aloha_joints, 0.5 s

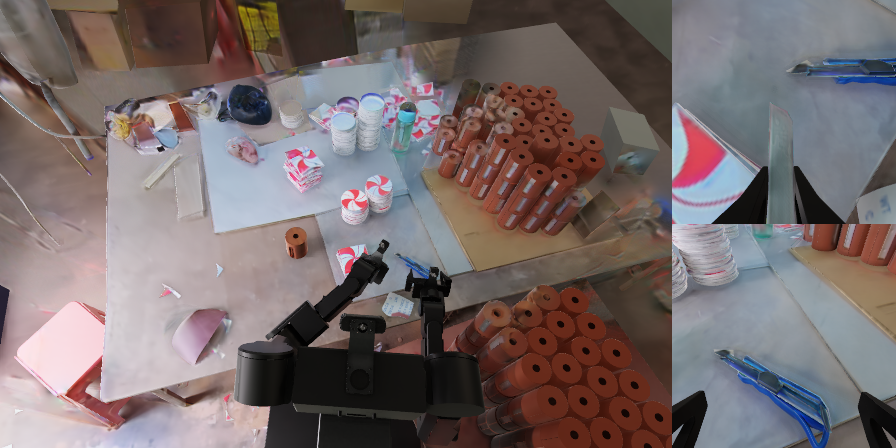R joints 5 6 -1 -106 -6 -1 33, 438 -241 101, 93 -2 -37, -2 -100 0, 99. L joints 26 1 -45 88 14 15 -68, 460 -77 94, 53 -34 -78, -54 -84 1, 16. Camera -179 50 1384, 53 2 -85, 6 -100 2
[0.449, 0.009, -0.793, 1.532, 0.253, 0.264, -1.181, 0.16, 0.083, 0.098, -0.025, -1.842, -0.098, -0.020, 0.569, 0.99]

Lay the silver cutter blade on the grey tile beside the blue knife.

[0.430, 0.062, -0.851, 1.411, 0.227, 0.294, -1.048, 0.00, 0.083, 0.098, -0.025, -1.842, -0.098, -0.020, 0.569, 0.99]
